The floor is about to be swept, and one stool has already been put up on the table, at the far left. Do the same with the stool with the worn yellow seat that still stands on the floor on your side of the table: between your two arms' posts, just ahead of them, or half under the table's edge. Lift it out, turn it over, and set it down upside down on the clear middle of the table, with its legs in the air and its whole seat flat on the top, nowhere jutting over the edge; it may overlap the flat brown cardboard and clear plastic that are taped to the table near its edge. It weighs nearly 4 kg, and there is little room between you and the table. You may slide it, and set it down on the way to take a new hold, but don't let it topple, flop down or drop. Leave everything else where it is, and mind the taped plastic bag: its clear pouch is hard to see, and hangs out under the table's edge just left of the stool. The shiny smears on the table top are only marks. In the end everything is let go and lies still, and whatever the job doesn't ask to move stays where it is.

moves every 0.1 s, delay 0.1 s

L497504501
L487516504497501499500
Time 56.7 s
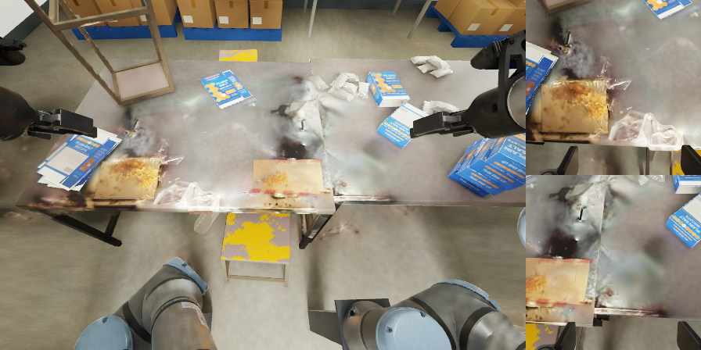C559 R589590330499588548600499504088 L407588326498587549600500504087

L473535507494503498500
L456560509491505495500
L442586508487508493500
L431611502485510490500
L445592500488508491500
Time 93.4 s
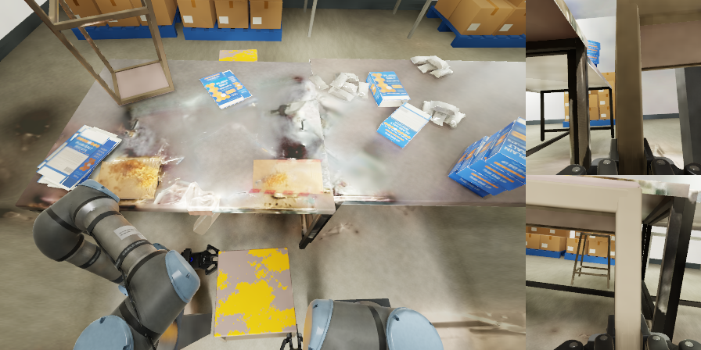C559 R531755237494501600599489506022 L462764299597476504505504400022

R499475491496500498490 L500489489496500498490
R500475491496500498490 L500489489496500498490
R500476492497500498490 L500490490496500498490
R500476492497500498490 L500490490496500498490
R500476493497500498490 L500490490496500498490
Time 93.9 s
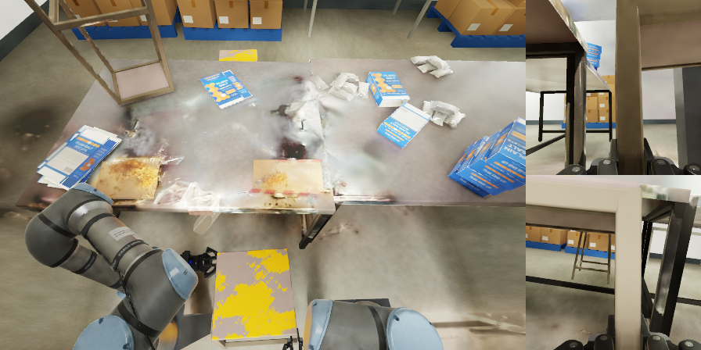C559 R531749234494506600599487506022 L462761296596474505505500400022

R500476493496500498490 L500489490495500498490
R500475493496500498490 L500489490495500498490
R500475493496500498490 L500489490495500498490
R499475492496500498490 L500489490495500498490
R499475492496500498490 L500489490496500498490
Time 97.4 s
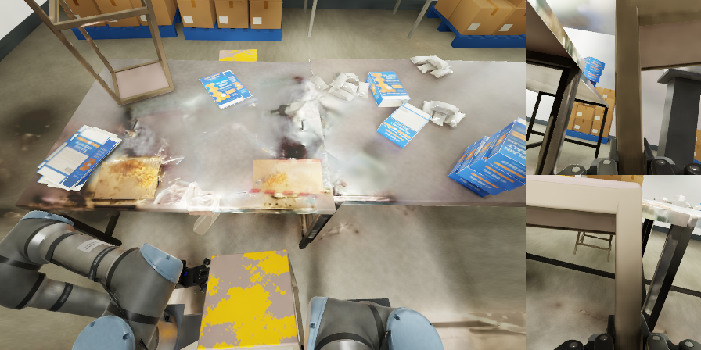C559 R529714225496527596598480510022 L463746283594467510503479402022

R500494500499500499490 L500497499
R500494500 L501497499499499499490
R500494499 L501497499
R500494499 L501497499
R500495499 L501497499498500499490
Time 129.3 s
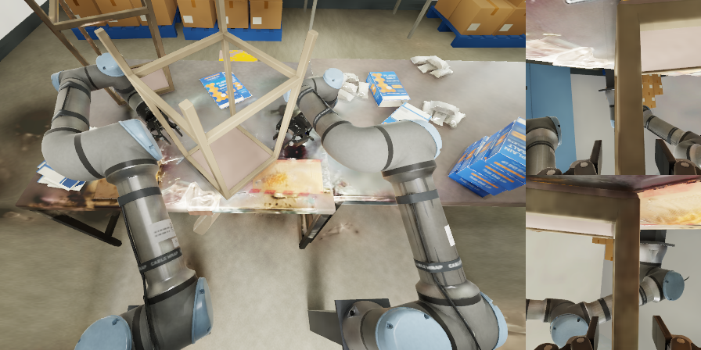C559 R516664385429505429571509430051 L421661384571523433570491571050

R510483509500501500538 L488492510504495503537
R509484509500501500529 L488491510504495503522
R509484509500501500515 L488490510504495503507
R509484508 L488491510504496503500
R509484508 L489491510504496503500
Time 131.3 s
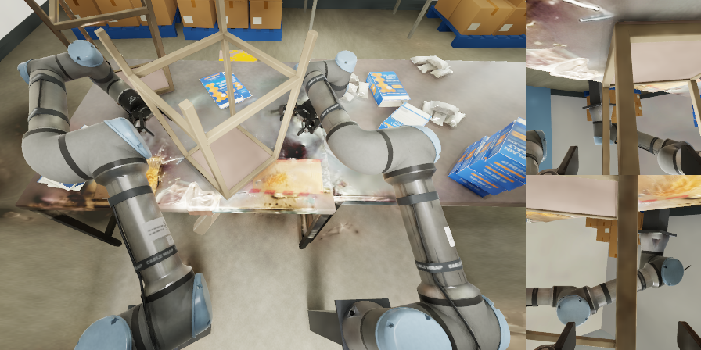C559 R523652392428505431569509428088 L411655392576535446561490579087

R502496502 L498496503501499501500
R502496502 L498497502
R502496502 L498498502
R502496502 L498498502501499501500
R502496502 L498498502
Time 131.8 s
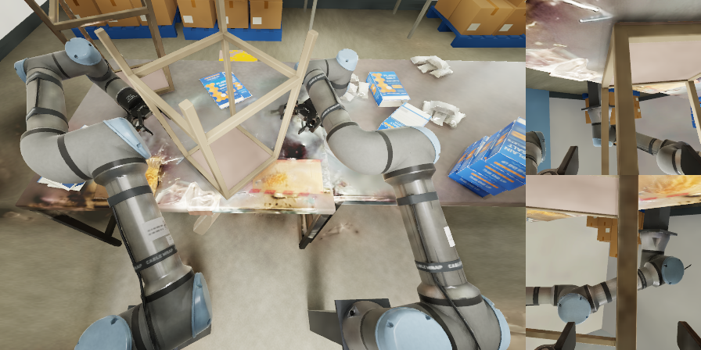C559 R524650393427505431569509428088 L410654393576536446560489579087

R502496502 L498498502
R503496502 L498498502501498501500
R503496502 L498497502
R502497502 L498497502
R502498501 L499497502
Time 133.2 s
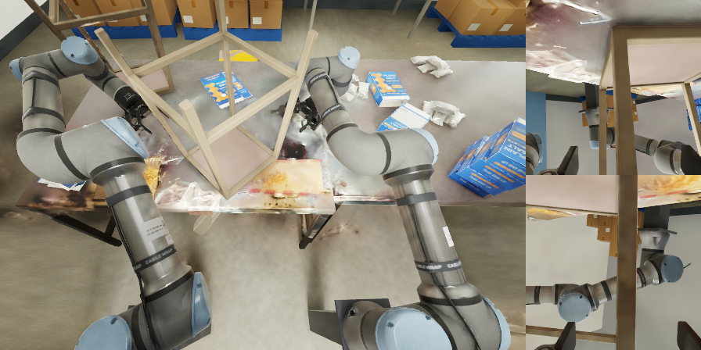C559 R525649393427505431569509428088 L409654394577538448559489580087

hold
hold
hold
hold
hold
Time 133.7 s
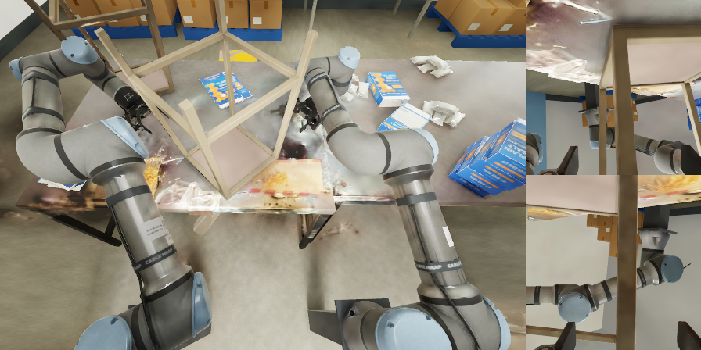C559 R525649393427505431569509428088 L409654393577538448559489580087

hold
hold
hold
hold
hold
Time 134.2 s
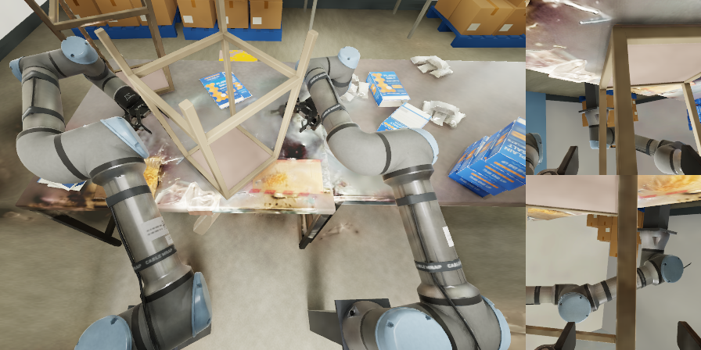C559 R525649393427505431569509428088 L409654393577538448559489580087

hold
hold
hold
hold
hold
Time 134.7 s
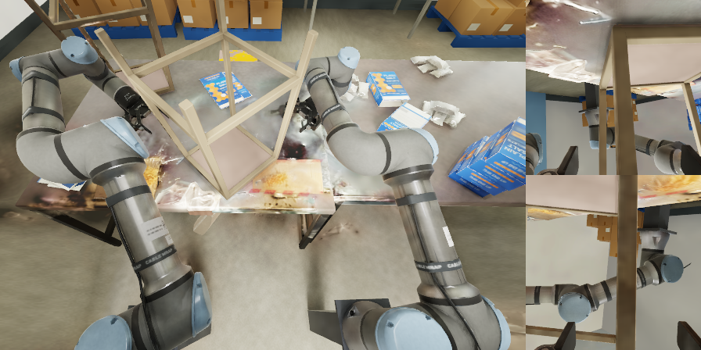C559 R525649393427505431569509428088 L409654393577538448559489580087

done
